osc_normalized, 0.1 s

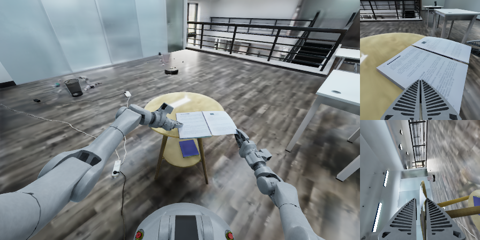R 551 -317 9, 99 11 0, -1 10 -99, 23. L 591 20 33, 53 -62 -58, -76 -65 -1, 0. Base. Camera -112 26 584, 81 0 -59, 1 -100 0

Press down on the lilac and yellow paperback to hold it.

[-0.033, -0.006, 0.000, 0.000, 0.000, 0.000, 0.60, -0.010, 0.016, 0.029, 0.004, -0.003, 0.000, 0.99, 0.000, 0.000, 0.000]
